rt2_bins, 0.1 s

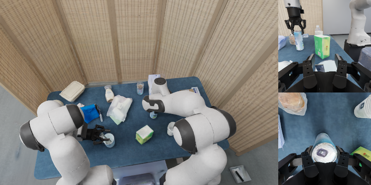R 487 -144 133, 0 -1 -100, -100 -1 0, 53. L 299 197 132, -2 -99 -16, -100 2 -2, 48. Camera -92 18 1185, 57 -4 -82, -5 -100 1

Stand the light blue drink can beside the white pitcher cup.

0 123 139 136 128 128 125 215 137 123 135 132 128 126 0
